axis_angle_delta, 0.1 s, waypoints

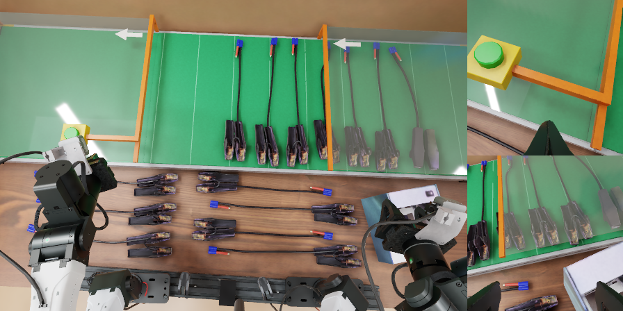R 198 -347 252, 79 -11 -60, -20 -97 -9, 67. L 299 314 180, 74 18 -65, 31 -95 9, 0. Camera 145 3 858, 25 -1 -97, 3 -100 2

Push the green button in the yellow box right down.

right position: -0.6 -2.2 2.9; rotation: -0.84 0.54 -0.05 5.7; gripper: 6.6
left position: 3.5 4.3 0.1; rotation: -0.25 0.79 0.57 17.2
